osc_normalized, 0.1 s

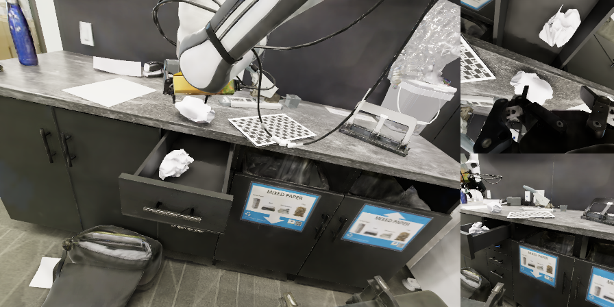R 681 331 117, 52 0 -85, -12 99 -7, 88. Camera 32 367 358, 82 -24 -52, -18 -97 18

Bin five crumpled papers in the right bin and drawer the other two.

[0.050, 0.000, 0.002, -0.133, 0.007, 0.119, -0.99]
